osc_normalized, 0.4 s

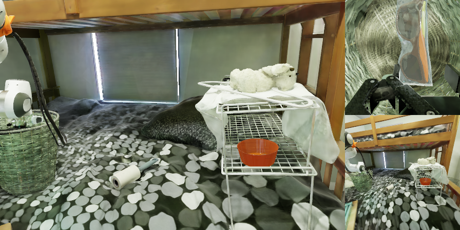R 158 577 88, -15 -1 -99, -99 9 15, 66. Camera 208 -476 541, 52 80 -30, 83 -55 -5

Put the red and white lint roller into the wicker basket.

[0.148, -0.065, 0.692, 0.000, 0.000, 0.000, -0.51]
